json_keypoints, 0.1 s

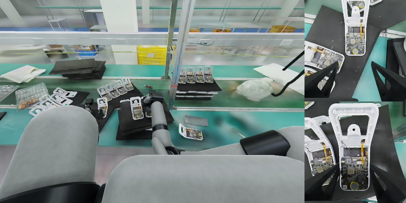R 551 64 120, 47 8 -88, 2 -100 -8, 73. L 521 450 78, 52 1 -86, 14 -99 7, 88. Base. Camera 65 57 702, 70 0 -72, 0 -100 0
{"right": {"points": [494.7, 53.8, 225.3, 549.5, 110.3, 123.4, 551.8, 17.3, 115.8]}, "left": {"points": [458.7, 449.5, 180.5, 528.1, 397.1, 81.8, 513.4, 503.8, 73.8]}, "base": [0.0, 0.0, 0.000]}

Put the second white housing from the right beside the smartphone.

{"right": {"points": [493.4, 52.6, 238.4, 548.4, 103.4, 136.0, 550.4, 21.8, 129.4]}, "left": {"points": [458.7, 449.5, 180.5, 528.2, 396.3, 81.8, 513.2, 504.5, 73.7]}, "base": [0.1, -0.2, 0.000]}
